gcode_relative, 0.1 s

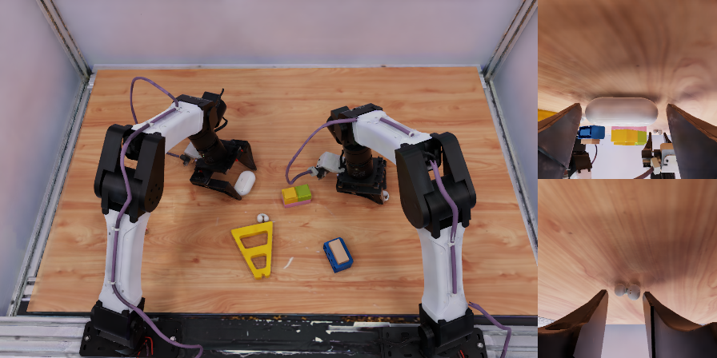R 341 -229 19, -9 -22 -97, 97 -25 -3, 38. L 375 97 14, -14 -31 -94, 93 -37 -1, 85. Camera -160 -5 943, 50 3 -86, 2 -100 -3

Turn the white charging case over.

T1 G91 G1 X0.0 Y0.0 Z0.0 A-0.2 B0.1 C0.0 S36.9
T2 G91 G1 X-0.4 Y0.5 Z-1.8 A0.1 B0.2 C0.0 S85.6
